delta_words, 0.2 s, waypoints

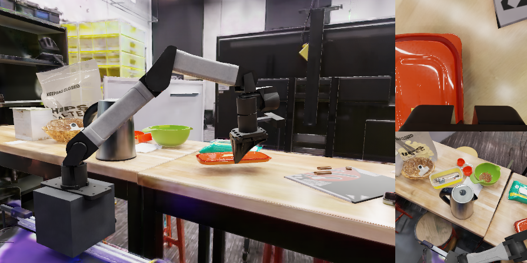R 124 203 822, 13 98 16, 19 14 -97, 1. Camera 252, 0 14 99, 100 -2 0

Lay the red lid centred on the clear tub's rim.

R left 6 up 9 near 2 tipnear 1 tipleft 1 close 1
